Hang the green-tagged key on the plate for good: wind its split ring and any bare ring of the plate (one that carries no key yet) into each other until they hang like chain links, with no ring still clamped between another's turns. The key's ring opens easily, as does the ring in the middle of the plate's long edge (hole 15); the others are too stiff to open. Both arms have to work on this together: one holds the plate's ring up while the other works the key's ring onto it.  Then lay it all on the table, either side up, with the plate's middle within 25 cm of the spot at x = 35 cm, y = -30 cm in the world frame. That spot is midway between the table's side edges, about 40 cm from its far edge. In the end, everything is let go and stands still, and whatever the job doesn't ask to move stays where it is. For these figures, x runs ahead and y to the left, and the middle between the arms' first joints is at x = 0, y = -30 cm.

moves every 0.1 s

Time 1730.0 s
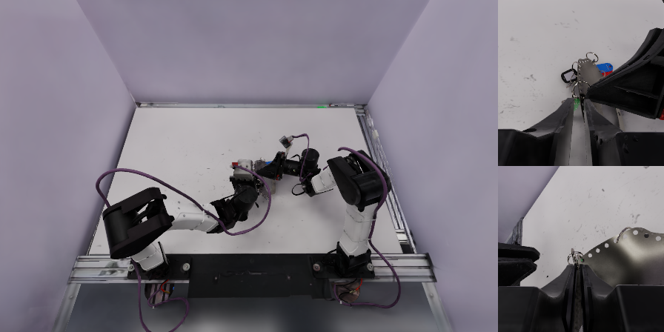C559 R507687358404508528525570567002 L504678356520526594598488483013

L496527498472508512500
L496522497472508511500
L496518497473508510500
L496514496473508509500
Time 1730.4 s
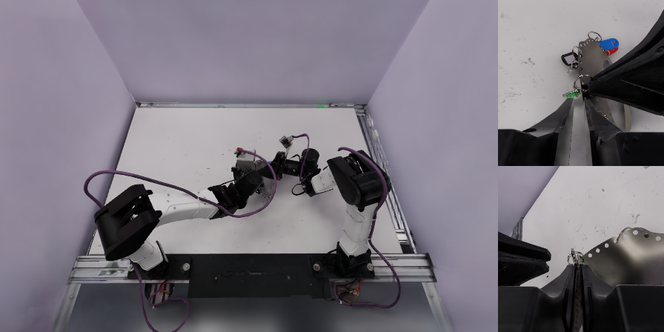C559 R507687358404508528525570567002 L505682358523549584597491479013

L496513496473508508500
L496512495473508508500
L495514494479506507500
L495519492485504507500
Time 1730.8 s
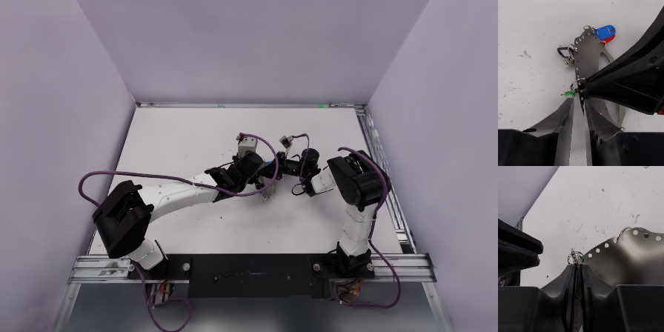C559 R507687358404508528525570567002 L506679360526564573596489475013

L494524490489502507500
L495521493492501506500
L497516497495501504500
L498511499497500503500
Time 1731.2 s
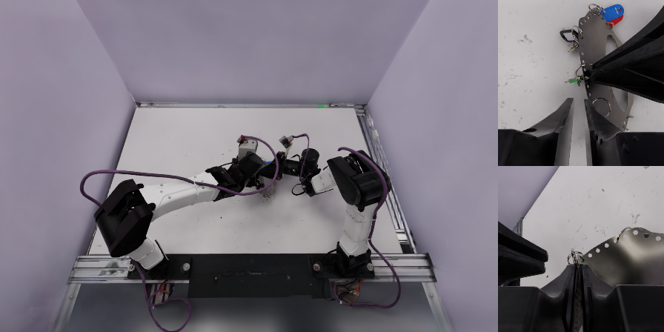C559 R507687358404508528525570567002 L505683357525569568596491474013

L499508501
L499504502
L500500502
L500498502
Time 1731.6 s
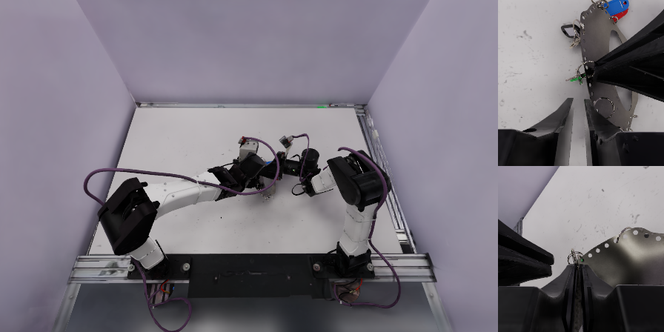C559 R507687358404508528525570567002 L505685357523571566596492474013

L499498502
L499499502
hold
hold
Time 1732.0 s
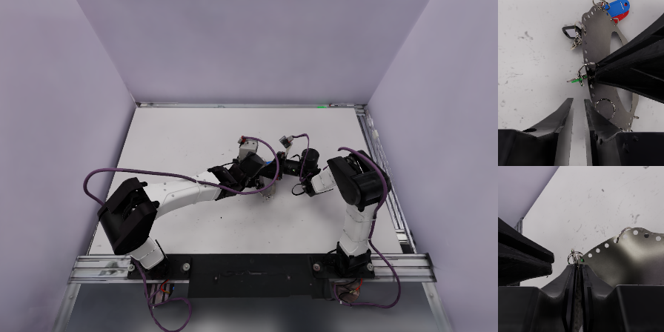C559 R507687358404508528525570567002 L504685357523571567596492475013

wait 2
L501500502
L502501505
L502501507
L503502508
L503502509
L505502508
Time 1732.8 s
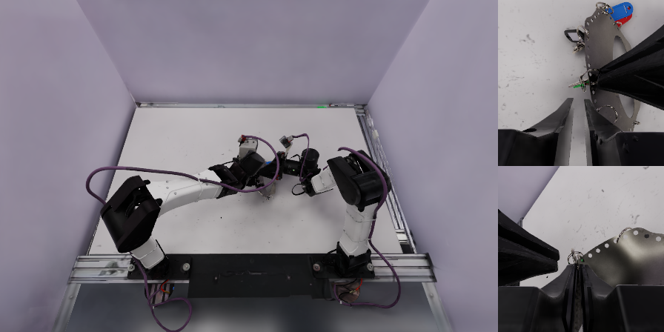C559 R507687358404508528526570567002 L504686359522571567597493476013

L505501507
L505500504
L504499502
L504498502
L504498502
L504498502
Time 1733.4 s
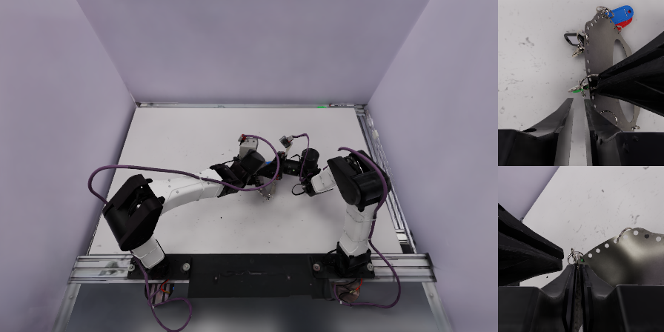C559 R507687358404508528526570567002 L505686360522571567597492476013

L503499502
L502499501
hold
hold
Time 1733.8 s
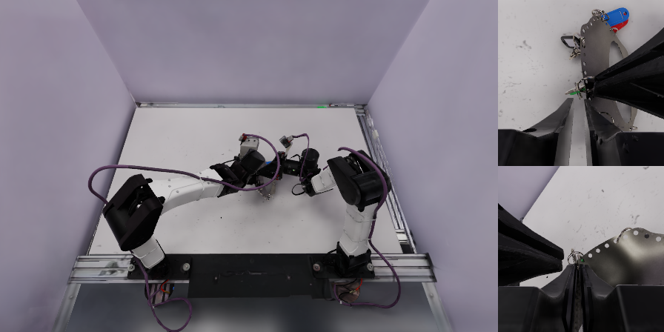C559 R507687358404508528526570567002 L505686361523571567596492475013

hold
hold
L500501501
L500502502
L500502502
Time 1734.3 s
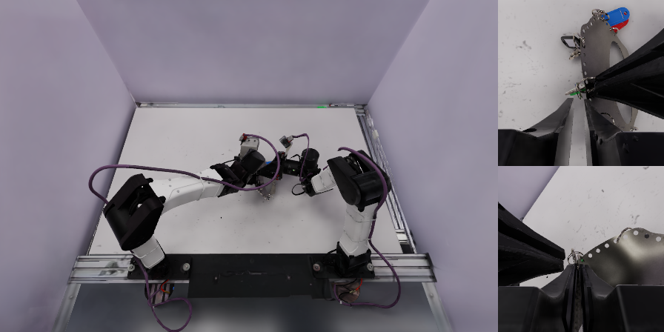C559 R507687358404508528526570567002 L505687361523571567596492475013

L500502503
L501501503
L501501503
L501501502
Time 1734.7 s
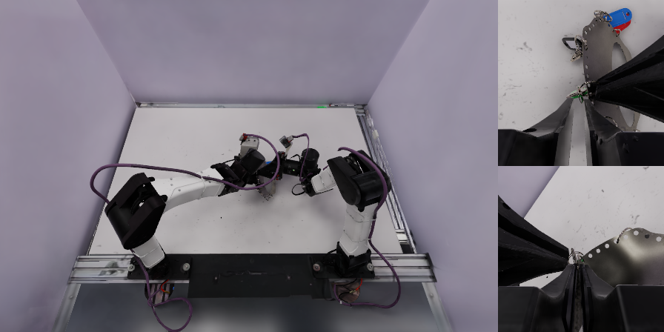C559 R507687358404508528526570567002 L505687362523571567597492475013

hold
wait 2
L501500501
hold
L501501502
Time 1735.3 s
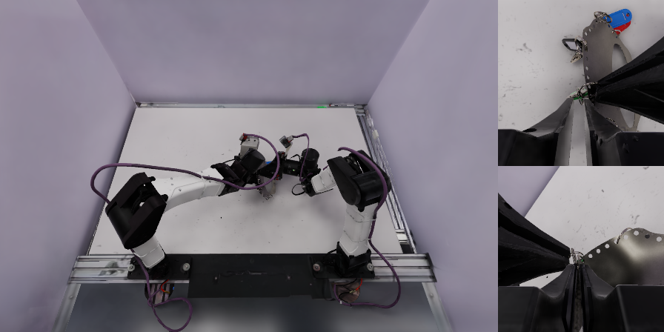C559 R507687358404508528526570567002 L505687362523571567596492475013

L501501501
L500502501
L500502501
hold
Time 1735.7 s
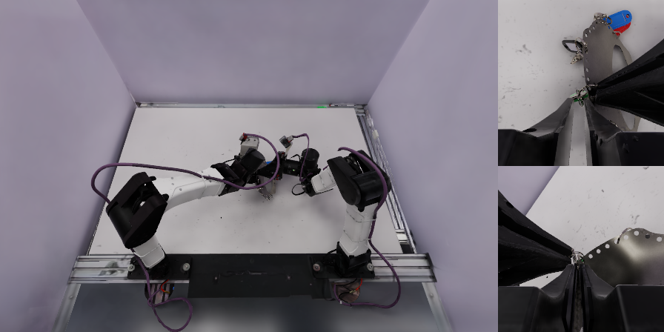C559 R507687358404508528526570567002 L505688363523571567596492475013

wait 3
L500502499
L500503498
L499503498
L499504498
L499504498
L499504498
L499504498
L499504497
L499504498
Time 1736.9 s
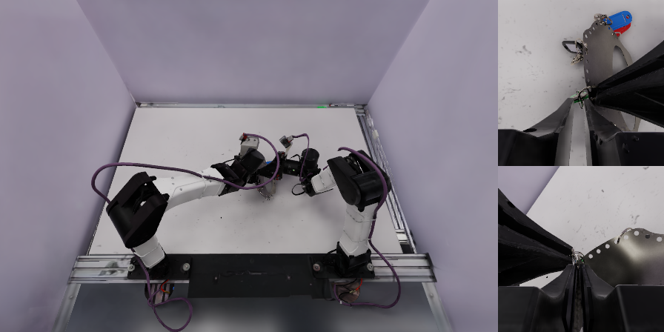C559 R507687358404508528526570567002 L505688363523570567596492475013

L499503498
L499503497
L499502497
L499502497
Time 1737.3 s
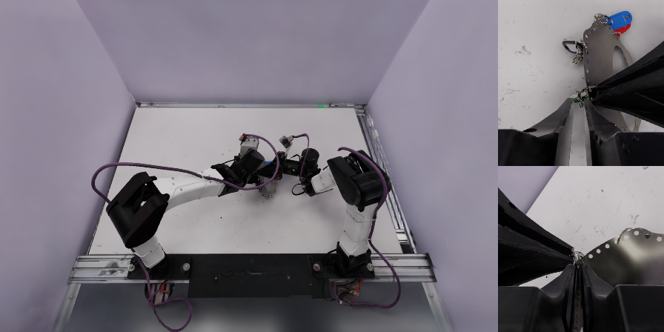C559 R507687358404508528526570567002 L505688363524570567596492475013

L499502497
L499502498
L499502498
L498501498
L498502498
L498501498
L498501499
hold
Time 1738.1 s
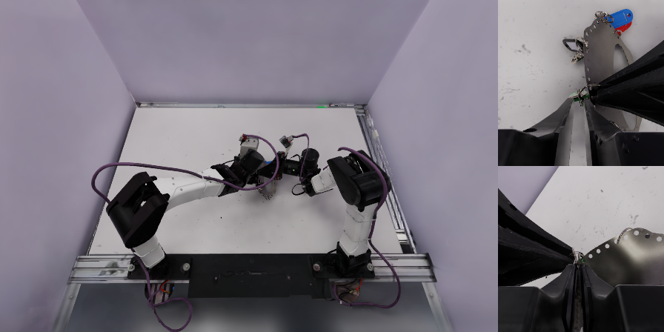C559 R507687358405508529526570567002 L505689362524570567596492475013

hold
hold
hold
hold
hold
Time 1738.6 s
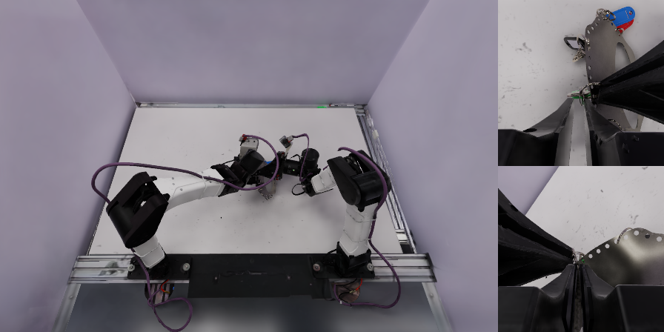C559 R507687358405508529526570567002 L505689362523571567596492475013

hold
L501498501
L501498501
L502498501
L502498501
L503498501500500499495
L503498501500500499495
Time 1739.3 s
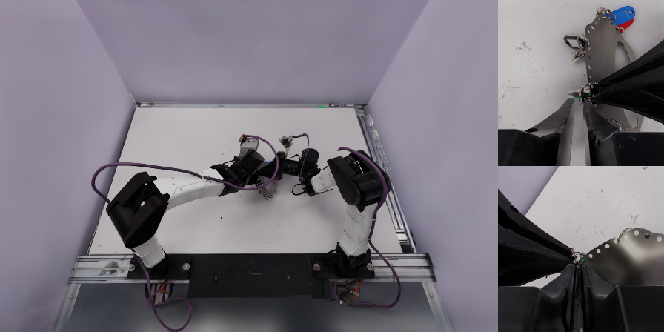C559 R507687358404508529526570567002 L505689362523571566596492475010

L503498502501500500495
L503498502
L502498502501500500495
L501498503501499500495
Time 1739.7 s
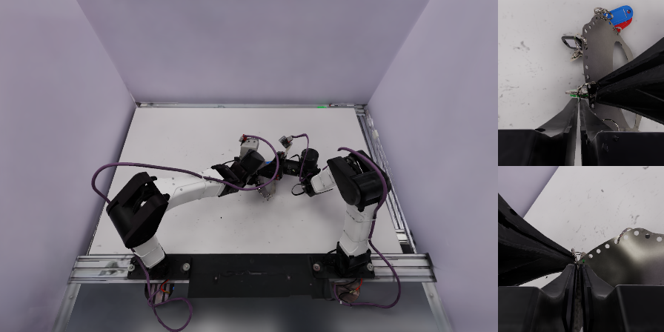C559 R507687358404508528526570567002 L505689362524571566596491475005

L501498503
L501498503
L501498503
L501499503501499500504
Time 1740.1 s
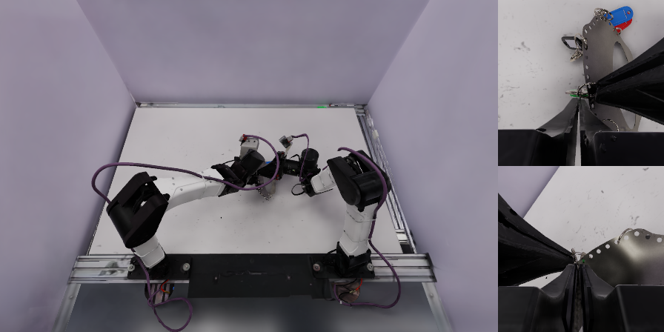C559 R507687358404508529526569567002 L505689362524571566596492475004

L501499502
L501499502
L501499502
L501499502
L501499501
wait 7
L501499501500500500490
hold
L501499500
hold
L500498500
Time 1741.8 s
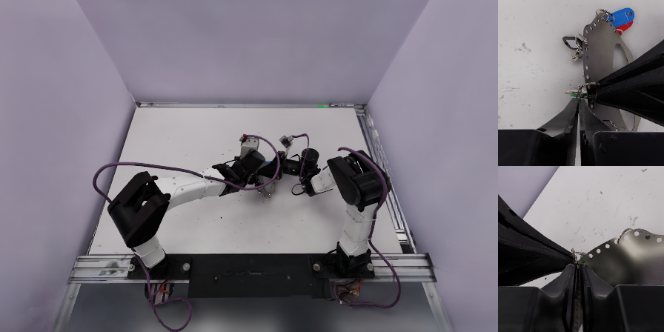C559 R507687359405508529526569567002 L505689362523571567597492476004

L500498499
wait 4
L500499499500501500514
hold
hold
L501499500500501499492
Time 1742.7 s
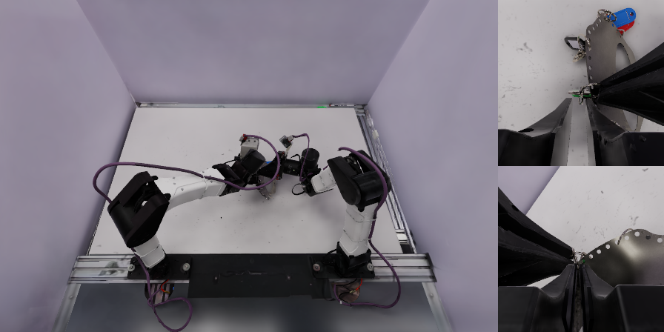C559 R507687358404508529526569568002 L505689362522571567597493476015

L501499499500501499491
L501499499500501499494
hold
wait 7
L500499499500501500506
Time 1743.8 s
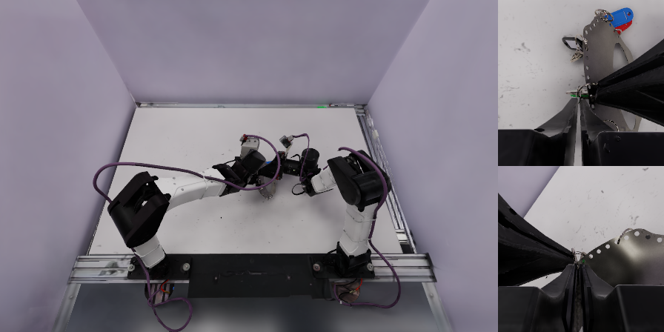C559 R507687358404508528526569567002 L506689362523571567597492476006

L500499499500501500506
L500500499500500500505
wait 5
L499500498
L498499497
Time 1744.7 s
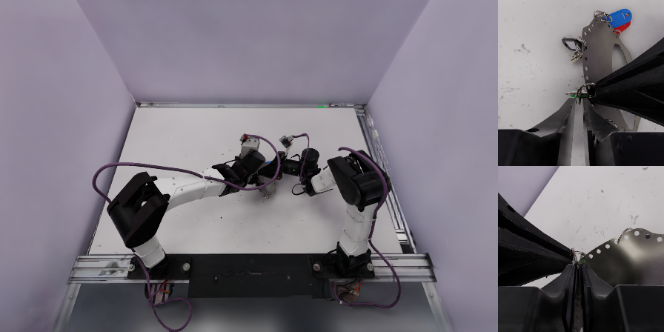C559 R507687358404508528526569567002 L506688362523570567597492475011

L497497495
L496496493
L493495491
L491495488
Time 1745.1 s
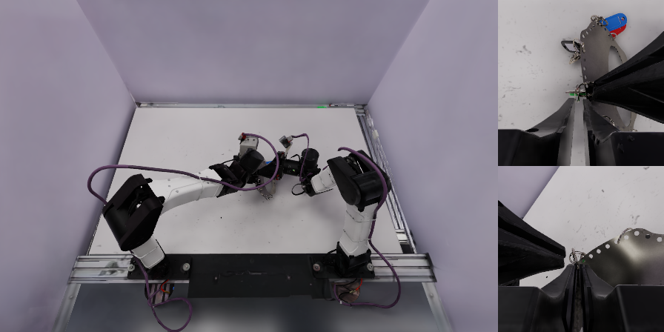C559 R507687358404508528525569567002 L505685362525569568596490475011

L492499489498500502500
L493503490497500503500
L494508492497500504500
L494511493496500504500
